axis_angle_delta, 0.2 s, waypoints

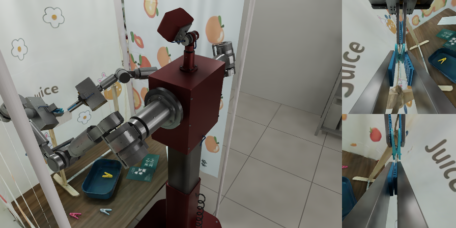R 550 170 439, 42 80 -44, 81 -11 58, 1. L 549 233 456, 28 -80 -52, -80 11 -59, 14. Camera -437 756 1142, 46 -68 -58, -83 -56 0

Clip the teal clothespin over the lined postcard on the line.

right position: 0.0 0.0 0.0; rotation: -0.41 0.60 0.68 0.1; gripper: 0.0
left position: 0.2 0.0 -0.2; rotation: 0.95 -0.22 -0.22 0.4; gripper: 0.9
